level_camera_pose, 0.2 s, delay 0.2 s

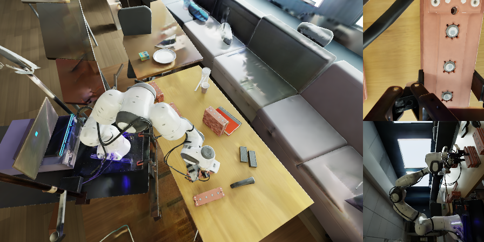R 140 1095 300, 1 100 1, -34 -1 94, 61. Camera 1173, 1 84 54, 100 -1 0
R535774325501600501466499594061

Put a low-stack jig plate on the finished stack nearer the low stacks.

R537773324500600500465499594020
